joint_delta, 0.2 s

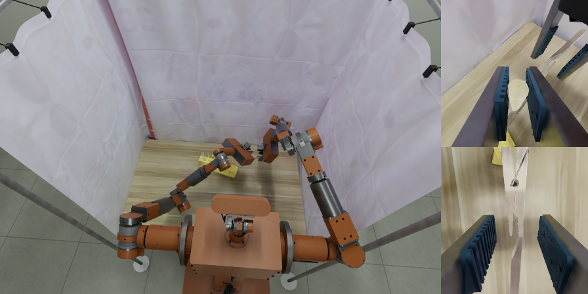R joints 23 115 72 64 -128 -57 76, 532 -142 187, 1 28 -96, 100 -4 0, 34. L joints -122 -105 144 -102 -9 85 -16, 537 -73 222, 48 -55 -68, -75 -66 0, 13. Camera -196 43 1368, 55 3 -84, 7 -100 1

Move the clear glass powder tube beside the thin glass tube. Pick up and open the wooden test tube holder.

R509500500502498492502499 L500500500500500500500492
